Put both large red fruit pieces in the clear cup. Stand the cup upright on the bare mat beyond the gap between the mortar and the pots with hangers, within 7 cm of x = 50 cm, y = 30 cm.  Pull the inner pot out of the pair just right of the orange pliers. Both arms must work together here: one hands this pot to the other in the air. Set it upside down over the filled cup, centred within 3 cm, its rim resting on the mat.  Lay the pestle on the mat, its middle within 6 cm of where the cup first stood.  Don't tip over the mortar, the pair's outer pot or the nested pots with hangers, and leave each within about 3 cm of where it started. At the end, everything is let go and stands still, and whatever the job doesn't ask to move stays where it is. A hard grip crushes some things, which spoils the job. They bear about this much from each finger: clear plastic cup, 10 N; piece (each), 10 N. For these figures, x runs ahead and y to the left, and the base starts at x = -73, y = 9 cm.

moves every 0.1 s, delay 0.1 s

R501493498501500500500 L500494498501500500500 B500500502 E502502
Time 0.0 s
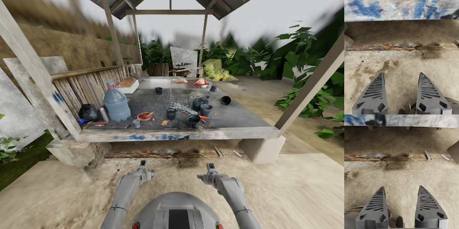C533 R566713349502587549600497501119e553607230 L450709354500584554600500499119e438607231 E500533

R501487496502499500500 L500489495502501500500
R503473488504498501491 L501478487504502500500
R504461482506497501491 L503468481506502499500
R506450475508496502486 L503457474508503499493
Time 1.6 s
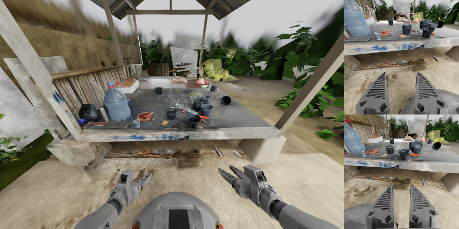C533 R574637324485558580598499518060e563576176 L453655328510561579599500487102e431578180 E500533

R498496498
R498499499
hold
hold
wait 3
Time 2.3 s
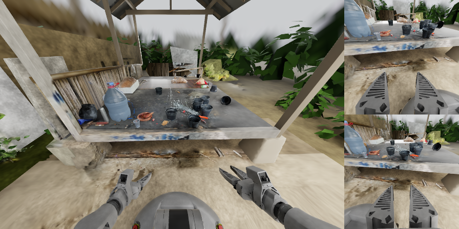C533 R574636324485557580598500519060e562574174 L453655328510561579599500487102e431578180 E499537

E476586
E476586
E488545
E499508
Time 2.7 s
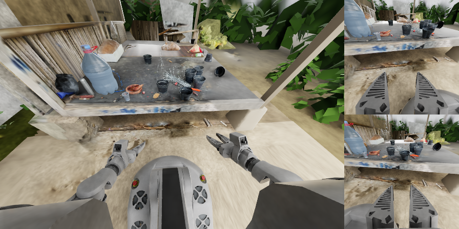C548 R568633327479557579597500526060e568570177 L448651323505561579600500494102e437574174 E495549

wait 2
B504502500
B509504500
B514506501
B518507501
B520508501
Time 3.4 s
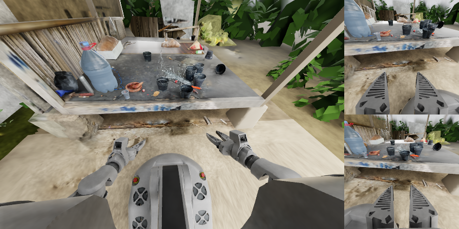C550 R568632328479557579597500526060e568570178 L447651323505561579600500494102e436574175 E495550

B521509501
B521509501
B521509501
B521509501
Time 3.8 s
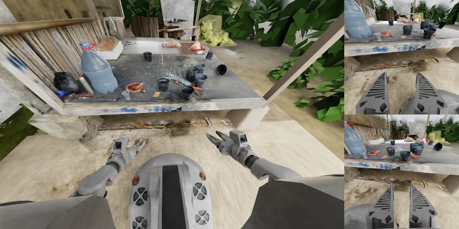C549 R567632323480557579597500525060e565570173 L446650320505561579600500493102e434574171 E495550

B521509501
B521509501
B521509501
B521509501
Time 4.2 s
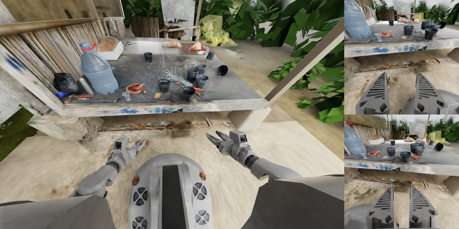C549 R566634329480557579597500525060e564572179 L445653326505561579600500493102e433576177 E495550

B521509501
B521509501
B521509501
B521509501
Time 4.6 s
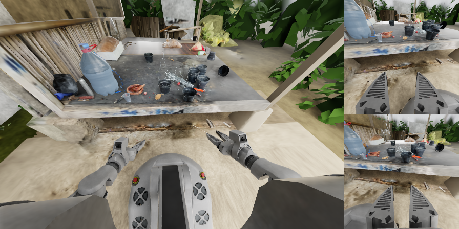C550 R572630324480557579597500525060e570568174 L451649320505561579600500493102e439572171 E495550

B521509501
B521509501
B521509501
B521509501
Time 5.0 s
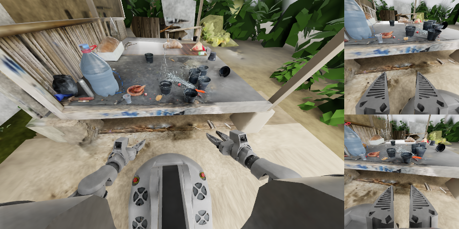C550 R564635327479557579597500525060e563573177 L443654323505561579600500494102e431577174 E495550

B521509501
B521509501
B521509501
B521509501
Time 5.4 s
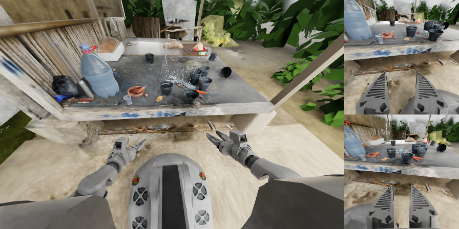C549 R566633327479557579597500526060e566571177 L445652323505561579600500494102e435575174 E495550

B521509501
B521509501
B521509501
B521509501
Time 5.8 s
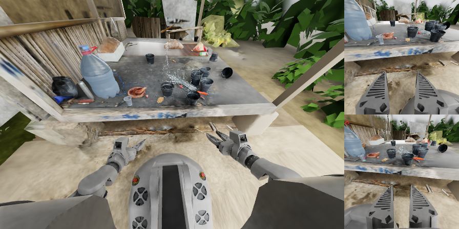C550 R566633324479557579597500526060e565570174 L445651320505561579600500494102e434575171 E495550

B521509501
B521509501
B521509501
B521509501
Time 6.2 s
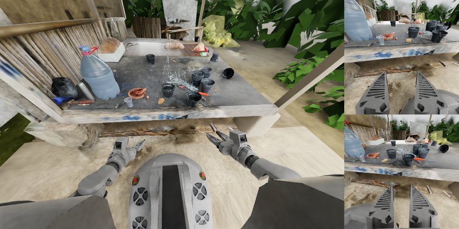C550 R566632324479557579597500526060e565570174 L445651320505561579600500494102e434574171 E495550

B521509501
B521509501
B521509501
B521509501
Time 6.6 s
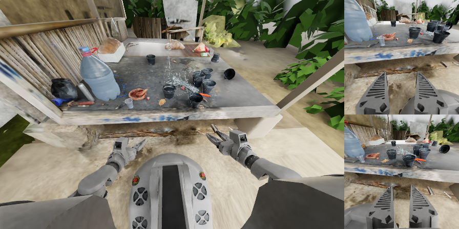C549 R570632331479557579597500526060e569570181 L450650327505561579600500494102e438574178 E495550

B521509501
B521509501
B521509501
B521509501
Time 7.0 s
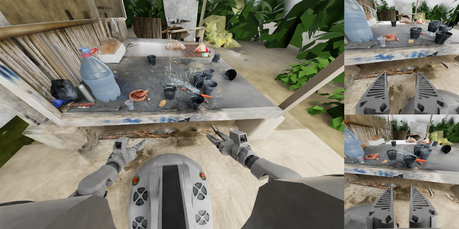C550 R567634327479557579597500526060e566572178 L446653323505561579600500494102e435576174 E495550

B521509501
B521509501
B521509501
B521509501
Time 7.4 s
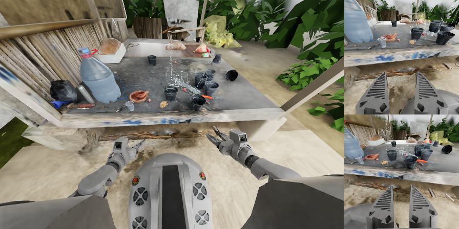C549 R567631328479557579597500526060e566569178 L446649324505561579600500494102e435573175 E495550

B521509501
B521509501
B521509501
B521509501
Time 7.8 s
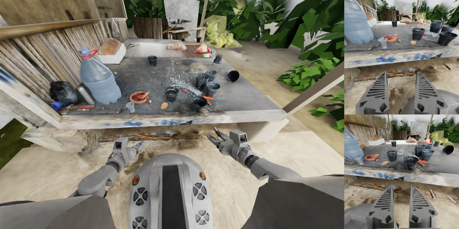C549 R569633323479557579597500525060e567571173 L448651320505561579600500493102e436575171 E495550

B521509501
B522509501
B522509501
B522509501
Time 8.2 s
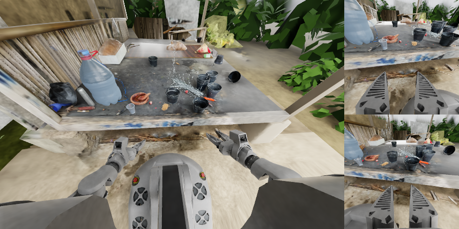C550 R569635329479557579597500525060e567573179 L448654325505561579600500493102e436577176 E495550

B521509501
B521509501
B521509501
B521509501
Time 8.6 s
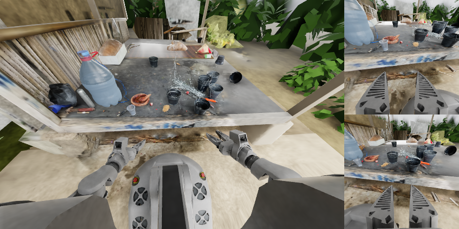C548 R561634330479557579597500525060e559571180 L440652326505561579600500493102e428576178 E495550

B521509501
B521509501
B521509501
B521509501
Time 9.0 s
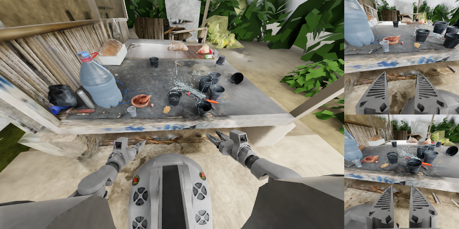C549 R567634330479557579597500526060e566572180 L446652326505561579600500494102e435576177 E495550

B521509501
B521509501
B521509501
B521509501
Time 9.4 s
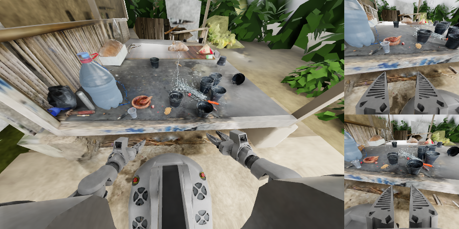C550 R565634327479557579597500526060e565572177 L444652323505561579600500494102e433576174 E495550

B521509501
B521510501
B521510501
B521509501
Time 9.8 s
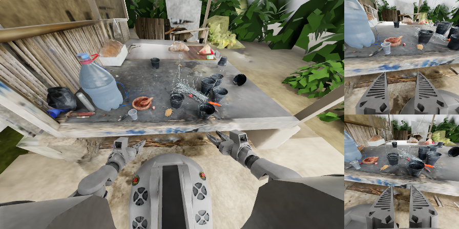C549 R568632327479557579597500525060e567569178 L447650324505561579600500494102e436574175 E495550

B521509501
B521509501
B521509501
B521509501
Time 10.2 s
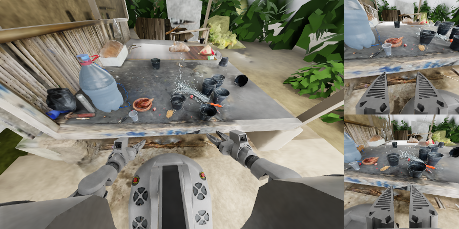C549 R568634328478557579596500527060e570571178 L447652322504561580600500496102e439576173 E495550

B521509501
B521509501
B521509501
B521509501
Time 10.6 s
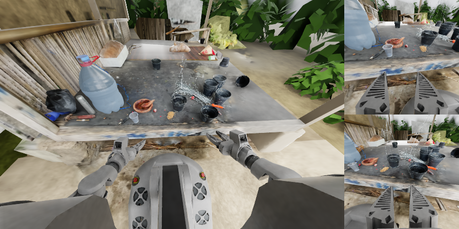C549 R573633329479557579597500526060e572571180 L452652325505561579600500494102e441575176 E495550

B521509501
B521509501
B521509501
B521509501
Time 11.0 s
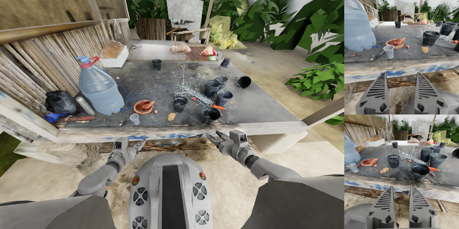C550 R568632328479557579597500526060e567569178 L447650323505561579600500494102e436573174 E495550

B521509501
B522509501
B522509501
B522509501
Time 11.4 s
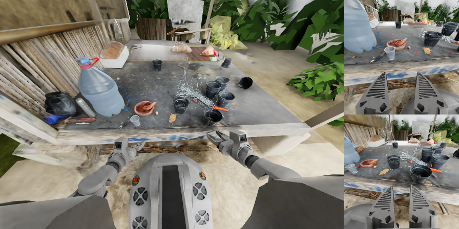C550 R571631328478557579596500526060e571568179 L450649324504561579600500494102e439572174 E495550

B521509501
B521509501
B521509501
B521509501
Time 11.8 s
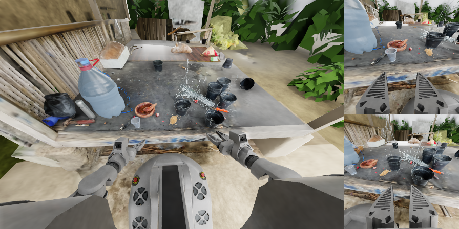C550 R569634325480557579597500525060e566572175 L448653322506561579600500493102e435576173 E495550

B521509501
B521509501
B521509501
B521509501
